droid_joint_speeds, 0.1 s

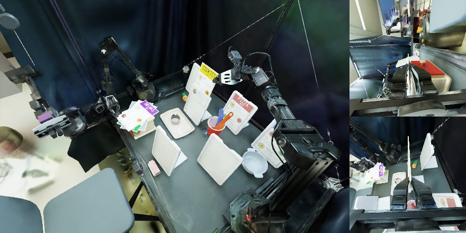R joints -36 13 -14 45 52 -38, 222 61 308, -10 82 -56, 96 -8 -28, 1. L joints -104 22 56 88 90 -80, -259 306 117, -21 -98 1, 0 -1 -100, 1. Camera -306 -332 772, 37 53 -77, 82 -58 0

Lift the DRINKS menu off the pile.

[0.03, -0.01, 0.19, 0.10, -0.15, -0.15, 1.00, 0.00, 0.00, 0.00, 0.00, 0.00, 0.00, 1.00]
